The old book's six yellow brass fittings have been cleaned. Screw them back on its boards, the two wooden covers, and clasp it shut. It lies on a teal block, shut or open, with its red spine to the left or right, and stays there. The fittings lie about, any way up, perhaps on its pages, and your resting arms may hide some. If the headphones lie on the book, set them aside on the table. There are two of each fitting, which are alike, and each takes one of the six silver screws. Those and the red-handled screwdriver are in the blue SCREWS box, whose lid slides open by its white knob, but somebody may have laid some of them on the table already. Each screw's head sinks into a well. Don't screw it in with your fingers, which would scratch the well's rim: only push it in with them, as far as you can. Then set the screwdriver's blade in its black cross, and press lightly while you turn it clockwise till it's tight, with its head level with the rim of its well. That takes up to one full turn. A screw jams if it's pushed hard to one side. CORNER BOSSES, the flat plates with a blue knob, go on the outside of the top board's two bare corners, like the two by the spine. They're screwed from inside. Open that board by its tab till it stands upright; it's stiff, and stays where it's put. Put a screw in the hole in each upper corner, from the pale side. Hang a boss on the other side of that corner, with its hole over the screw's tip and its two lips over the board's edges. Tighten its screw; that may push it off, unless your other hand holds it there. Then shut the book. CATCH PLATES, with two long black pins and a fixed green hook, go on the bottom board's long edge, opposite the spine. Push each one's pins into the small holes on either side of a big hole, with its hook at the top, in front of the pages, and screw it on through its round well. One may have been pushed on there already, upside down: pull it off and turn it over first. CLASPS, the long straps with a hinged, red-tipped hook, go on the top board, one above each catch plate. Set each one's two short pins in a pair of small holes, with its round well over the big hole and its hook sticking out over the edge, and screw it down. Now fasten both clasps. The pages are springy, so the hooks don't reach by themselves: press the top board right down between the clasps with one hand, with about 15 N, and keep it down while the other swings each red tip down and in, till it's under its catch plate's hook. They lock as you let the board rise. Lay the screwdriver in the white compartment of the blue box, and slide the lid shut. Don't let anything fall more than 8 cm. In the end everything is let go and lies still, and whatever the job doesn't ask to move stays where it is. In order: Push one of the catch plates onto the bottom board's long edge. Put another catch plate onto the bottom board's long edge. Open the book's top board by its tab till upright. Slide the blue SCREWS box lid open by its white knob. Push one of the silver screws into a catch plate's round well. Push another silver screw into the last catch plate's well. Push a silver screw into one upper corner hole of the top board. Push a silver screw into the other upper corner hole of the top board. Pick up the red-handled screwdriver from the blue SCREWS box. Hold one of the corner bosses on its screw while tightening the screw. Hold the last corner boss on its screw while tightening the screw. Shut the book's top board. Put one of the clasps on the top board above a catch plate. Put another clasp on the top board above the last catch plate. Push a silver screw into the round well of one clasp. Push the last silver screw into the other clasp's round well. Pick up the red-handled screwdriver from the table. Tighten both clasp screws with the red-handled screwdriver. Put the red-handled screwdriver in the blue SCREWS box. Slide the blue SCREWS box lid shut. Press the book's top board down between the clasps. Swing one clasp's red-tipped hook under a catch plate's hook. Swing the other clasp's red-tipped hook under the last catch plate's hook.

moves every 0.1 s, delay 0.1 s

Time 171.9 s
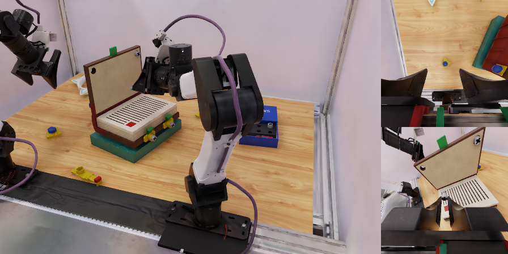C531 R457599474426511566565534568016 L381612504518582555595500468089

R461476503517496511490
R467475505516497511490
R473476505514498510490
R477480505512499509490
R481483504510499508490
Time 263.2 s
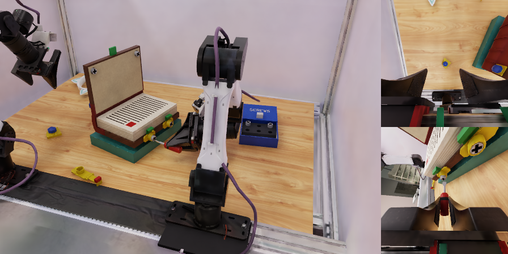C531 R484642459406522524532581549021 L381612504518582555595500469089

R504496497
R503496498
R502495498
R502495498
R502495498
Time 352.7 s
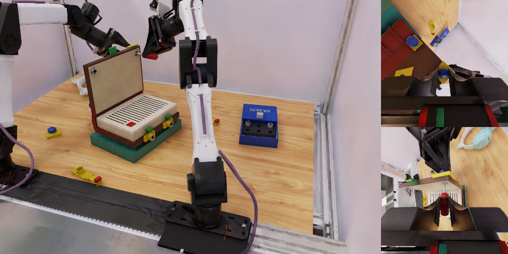C531 R463590516418550527551543575021 L451594527584554508540430559027

R511500493508499495490
R517500490504499497490
R516500490502500498490
R511501487507499494490
R508503487513498490490
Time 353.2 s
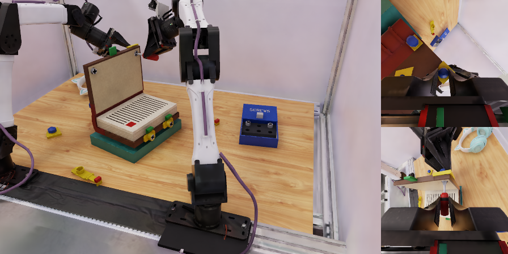C531 R464591515419550531551535579021 L451594527584554508540430559027

R507502488518499486490
R506497493523499484490
R504488499528499484490
R503484501530499484490
R505485503531500483490
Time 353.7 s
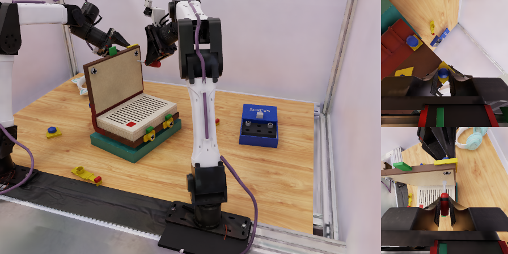C531 R465595511426556537554516583021 L451594527584554508540430559027

R507486504531501483490
R507487505530501483490
R508487506530501483490
R508485507530501483490
R508486506530501483490
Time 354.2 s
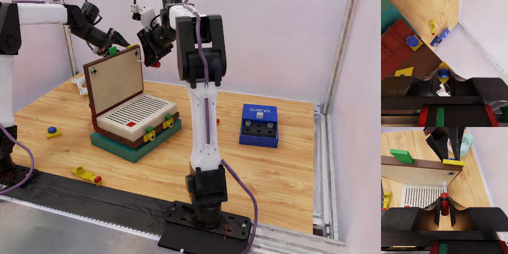C531 R465595510436555554552480583021 L451594527584554508540430559027

R508485506530502483490
R508484505531502483490
R509483506531502483490
R509481506531502483490
R509480507531503483490
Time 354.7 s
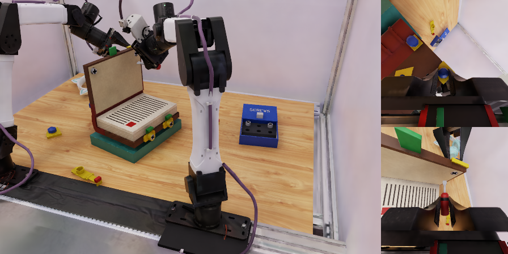C531 R465596509445549568545449573021 L451594527584554508540430559027

R509480506531503483490
R509480506531503483490
R510480505531503484490
R510478505531503484490
R510477505531503484490
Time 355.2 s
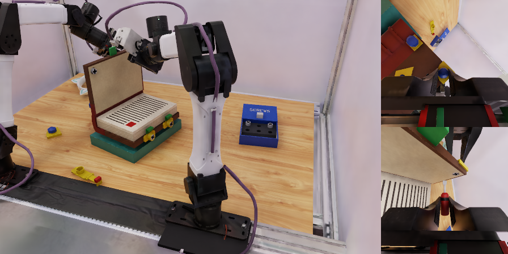C531 R465597508451538579532424556021 L451594527584554508540430559027

R509475507531503485490
R508474508530503485490
R508475507524503489490
R507475505518503493490
R507479503512503496490
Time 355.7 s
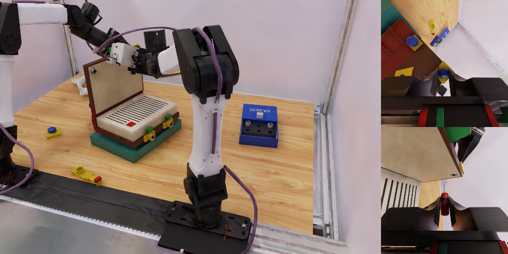C531 R466595510455525586521409537021 L451594527584554508540430559027

R507485502508503498490
R507490500505503498490
R507492499504503498490
R506493499503503498490
R504493499503502499490
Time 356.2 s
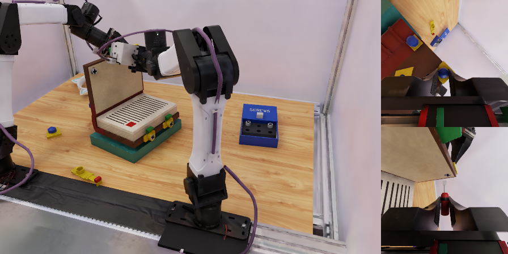C531 R466593511457520588519407530021 L451594527584554508540430559027

R502494499
R500497499
hold
hold
hold
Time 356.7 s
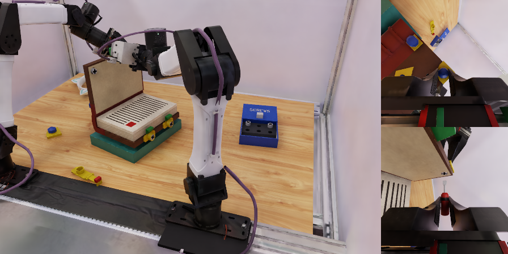C531 R467591510458518589519406528021 L451594527584554508540430559027

hold
R496499502498499501490
R494497504
R493496505498499502490
R491498506
R491501507498499501490
R492505507
R493506507
R495504507
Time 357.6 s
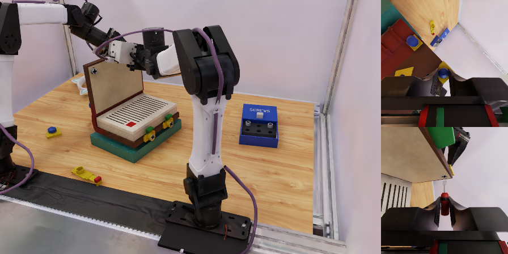C531 R465590510457518588518406528021 L451594527584554508540430559027

R495501507
R496500508
R495500508
R496501508
R495501508
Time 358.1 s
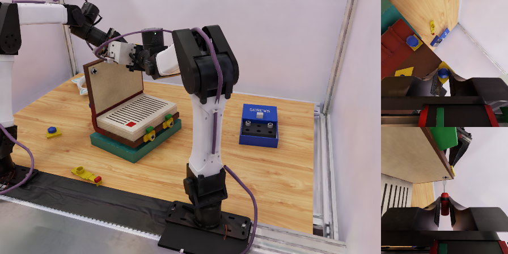C531 R465591511457518588518406528021 L451594527584554508540430559027

R496500508
R496500508
R496500508
R496500507
R496500507
